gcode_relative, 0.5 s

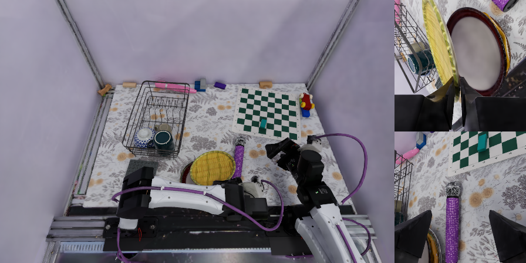R 247 -260 158, 94 7 -34, -16 -79 -59, 86. L 115 -24 154, 76 -6 -65, -63 -33 -71, 6. Camera -185 50 917, 57 0 -82, -1 -100 0

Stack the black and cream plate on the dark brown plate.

T2 G91 G1 X-15.2 Y-2.2 Z-24.1 A4.8 B-1.3 C-0.3 S0.0
